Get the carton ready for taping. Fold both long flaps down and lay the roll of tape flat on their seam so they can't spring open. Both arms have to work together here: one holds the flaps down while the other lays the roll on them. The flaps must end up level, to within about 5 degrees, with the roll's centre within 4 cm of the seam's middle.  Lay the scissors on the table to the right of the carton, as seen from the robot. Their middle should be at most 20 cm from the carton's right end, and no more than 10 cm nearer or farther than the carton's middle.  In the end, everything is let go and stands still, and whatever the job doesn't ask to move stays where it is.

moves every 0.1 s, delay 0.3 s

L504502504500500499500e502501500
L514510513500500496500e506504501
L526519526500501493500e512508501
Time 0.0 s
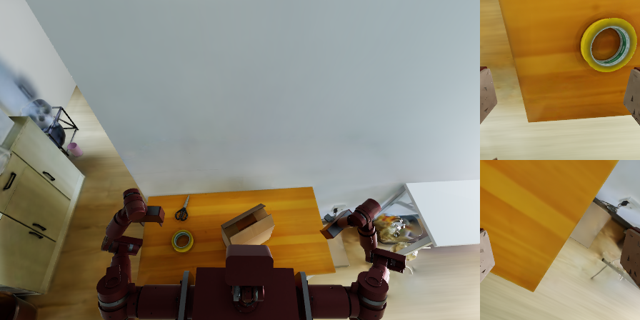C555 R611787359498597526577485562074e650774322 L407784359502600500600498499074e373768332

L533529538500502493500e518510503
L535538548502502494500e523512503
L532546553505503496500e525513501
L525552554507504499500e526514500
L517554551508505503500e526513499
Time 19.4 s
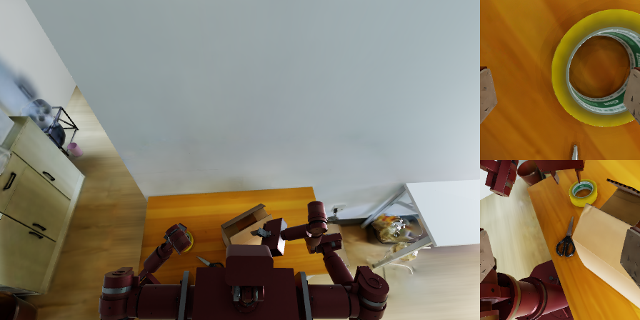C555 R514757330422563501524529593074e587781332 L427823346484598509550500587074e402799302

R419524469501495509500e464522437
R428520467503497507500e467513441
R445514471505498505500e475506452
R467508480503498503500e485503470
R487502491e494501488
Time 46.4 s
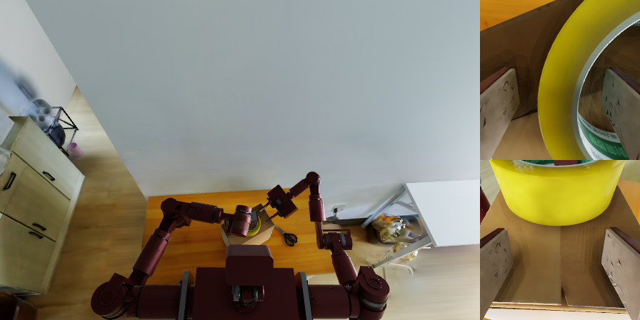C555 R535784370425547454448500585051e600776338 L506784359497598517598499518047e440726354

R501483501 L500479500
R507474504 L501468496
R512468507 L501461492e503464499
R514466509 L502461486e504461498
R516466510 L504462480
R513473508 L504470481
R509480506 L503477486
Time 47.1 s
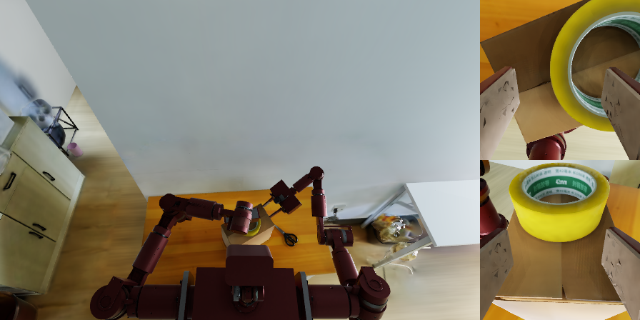C555 R539774372425547454448500585051e600772342 L507770356497599517598499518047e441717353

R505489503 L501488493e500480497
R502497501 L500498499e497486499
hold
hold
hold
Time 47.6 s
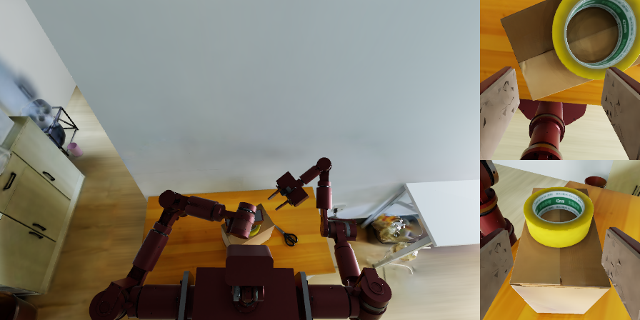C555 R544763375425547454448500585051e602765347 L508758349498598517598499518047e444705351

hold
hold
hold
hold
hold
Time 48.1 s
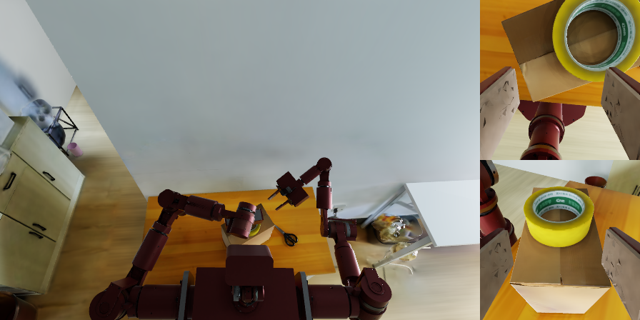C555 R544763375425547454448500585051e602765347 L508758349498598517598499518047e443704351

hold
hold
hold
hold
hold
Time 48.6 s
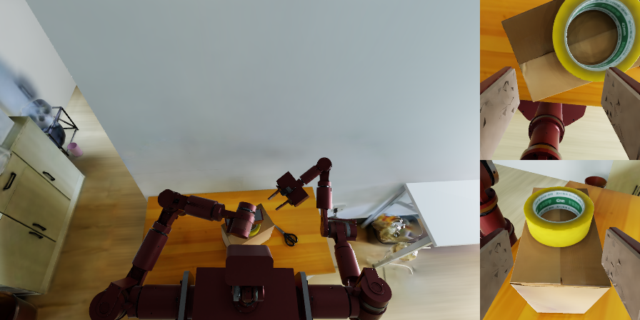C555 R544763375425547454448500585051e602765347 L508758349498598517598499518047e443704351

hold
hold
hold
hold
hold
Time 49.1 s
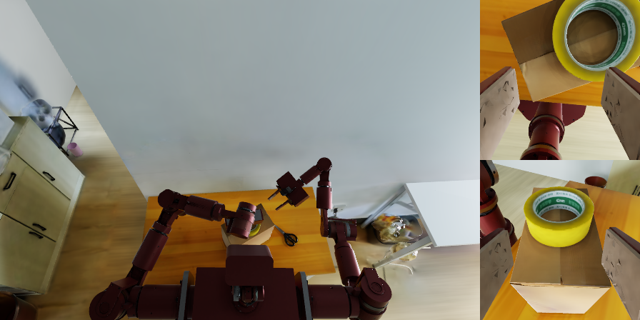C555 R544763375425547454448500585051e602765347 L508758349498598517598499518047e443704351

done
